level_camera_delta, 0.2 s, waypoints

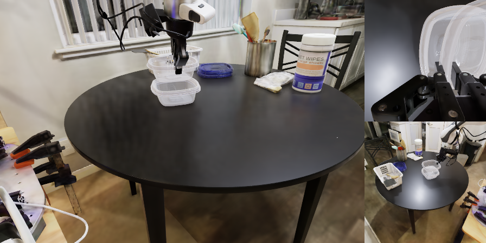R -20 171 689, -9 94 33, -23 -34 91, 14. Camera 311, -2 47 88, 100 4 0

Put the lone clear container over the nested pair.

R502522501500501499486
